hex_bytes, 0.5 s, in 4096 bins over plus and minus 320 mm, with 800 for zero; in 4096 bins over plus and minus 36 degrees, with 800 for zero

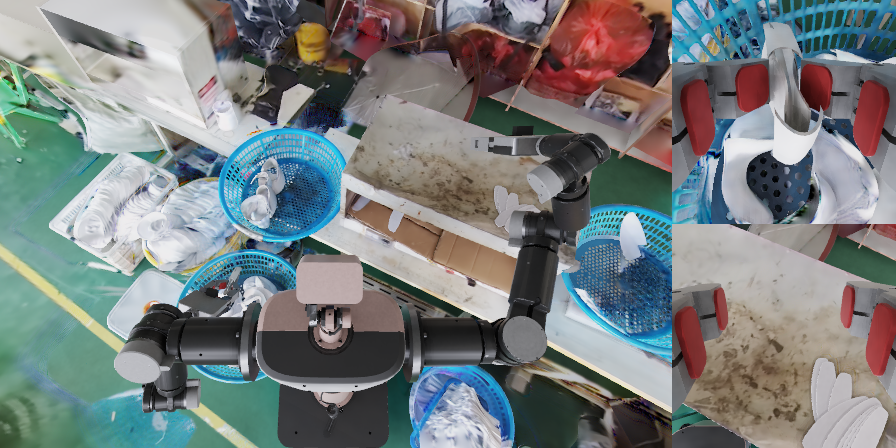R 457 832 708, 0 75 67, 100 0 -1, 106. L -444 1527 526, 24 71 66, 94 1 -35, 14. Camera 1028, 0 88 47, 100 0 0

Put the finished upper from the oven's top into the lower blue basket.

80080080080080080000E7C28048327F27CD7FC7BE
